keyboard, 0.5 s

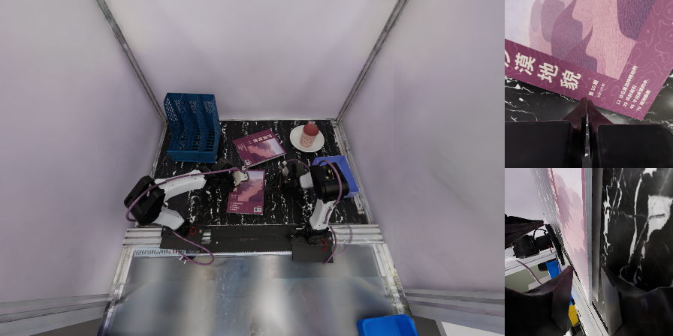R 86 949 420, -88 45 14, 44 89 -6, 33. L -98 916 401, 51 85 14, 27 -1 -96, 0. Camera 975, 1 86 50, 100 -1 0

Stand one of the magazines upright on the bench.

R> r1
